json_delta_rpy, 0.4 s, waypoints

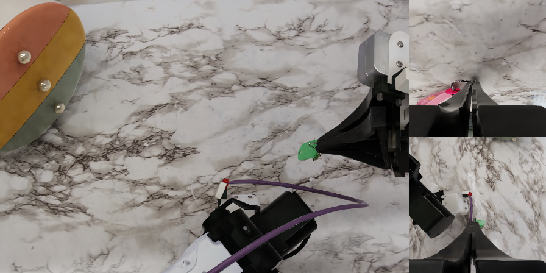R 326 -146 262, 24 89 -39, 96 -27 -2, 2. L 182 -34 19, -1 0 -100, -8 -100 0, 4. Camera 142 0 754, 38 -2 -92, -10 -99 -2

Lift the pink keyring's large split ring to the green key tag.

{"right": {"position": {"x": -0.2, "y": 0.0, "z": 0.2}, "rotation": {"roll": 0.1, "pitch": -0.1, "yaw": 0.0}, "grip": 0.00}, "left": {"position": {"x": 5.9, "y": 4.5, "z": 33.9}, "rotation": {"roll": -6.6, "pitch": -3.8, "yaw": -3.3}, "grip": 0.00}}
